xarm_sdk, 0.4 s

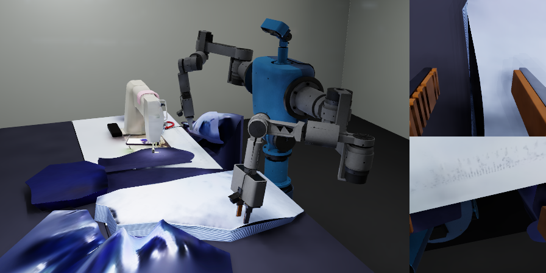R 279 -347 105, -13 0 -99, -24 -97 3, 68. L 382 482 74, 14 0 -99, 8 -100 1, 41. Camera 944 1677 822, -32 -88 -34, -94 34 0
right.set_servo_cartesian([278.8, -347.4, 104.8, 178.1, 7.5, -14.0])
right.set_gripper_position(850)
left.set_servo_cartesian([381.5, 482.2, 74.5, 179.4, -8.0, 4.4])
left.set_gripper_position(508)

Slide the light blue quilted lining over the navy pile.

right.set_servo_cartesian([278.7, -347.3, 105.0, 178.1, 7.5, -13.9])
right.set_gripper_position(848)
left.set_servo_cartesian([380.8, 481.8, 60.6, 179.9, -5.2, 3.5])
left.set_gripper_position(491)
